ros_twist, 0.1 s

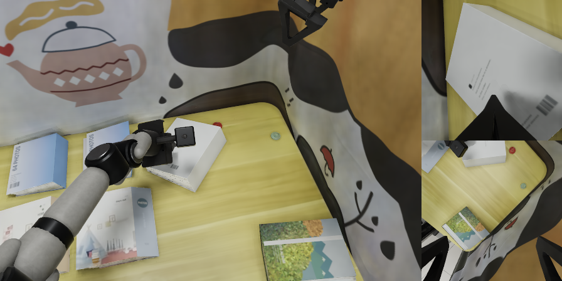R 479 -176 464, 17 17 -97, 70 -72 0, 88. L 594 42 73, 41 -52 -75, -86 6 -51, 0. Camera 31 66 791, 61 -13 -78, -21 -98 0

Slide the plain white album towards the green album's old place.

right_twist: {linear: {x: 0.000, y: 0.000, z: 0.000}, angular: {x: 0.00, y: 0.00, z: 0.00}}
right_gripper: {position: 0.090}
left_twist: {linear: {x: 0.048, y: 0.033, z: -0.013}, angular: {x: 0.00, y: 0.16, z: 0.28}}
left_gripper: {position: 0.000}
